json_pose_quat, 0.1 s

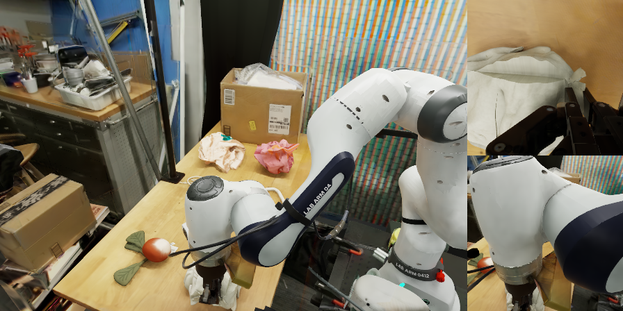R 401 428 94, 0 1 -100, -31 95 1, 6. Camera 125 773 784, 46 -71 -54, -84 -54 0
{"arm": {"position": [0.401, 0.428, 0.094], "rotation": [0.000, 0.155, -0.988, -0.007], "gripper": 0.006}}

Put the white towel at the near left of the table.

{"arm": {"position": [0.403, 0.442, 0.062], "rotation": [0.000, 0.148, -0.989, 0.001], "gripper": 0.000}}
